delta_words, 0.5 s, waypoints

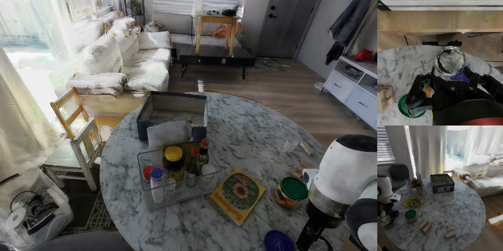R 381 551 200, 12 98 -15, -80 1 -60, 89. Camera 600, 4 63 78, 100 -7 0

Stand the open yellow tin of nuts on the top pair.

R right 15 down 3 near 20 tipaway 0 close 1
